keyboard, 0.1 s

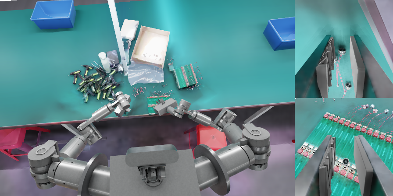R 59 1304 640, -41 63 65, 86 3 52, 17. L -215 1365 575, 1 100 0, -44 0 -90, 13. Camera 1381, -2 89 46, 100 2 0

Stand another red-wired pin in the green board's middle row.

L> z7
